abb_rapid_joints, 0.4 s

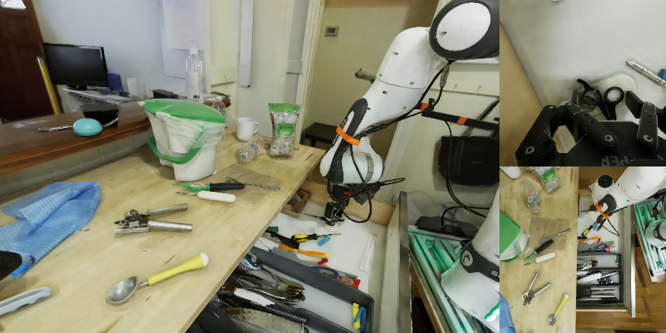R joints -20 26 -14 -147 40 170 -40, 309 -275 -172, 0 1 -100, 54 84 1, 74. Camera 470 524 410, 20 -87 -45, -97 -25 5
MoveAbsJ [-19.5,25.9,-14.4,-147.1,39.6,170.4,-39.5], vmax, fine, tool0;
g_MoveTo 73.6;

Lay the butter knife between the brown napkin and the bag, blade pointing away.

MoveAbsJ [-19.7,25.4,-14.2,-147.9,39.8,170.7,-39.9], vmax, fine, tool0;
g_MoveTo 80.0;
